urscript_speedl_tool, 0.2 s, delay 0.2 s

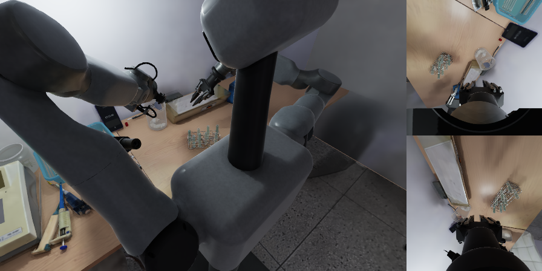R -48 553 811, -63 77 -7, 46 30 -83, 23. L -177 482 751, 11 64 76, -84 -35 41, 29. Camera 733, 0 69 73, 100 0 0

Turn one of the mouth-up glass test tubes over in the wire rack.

speedl(in_tool([0.000, 0.114, 0.012, -0.57, 0.13, 0.04]), a=5) # right
rq_move(193) # right
speedl(in_tool([-0.003, -0.003, 0.001, 0.00, -0.01, -0.02]), a=5) # left
rq_move(174) # left
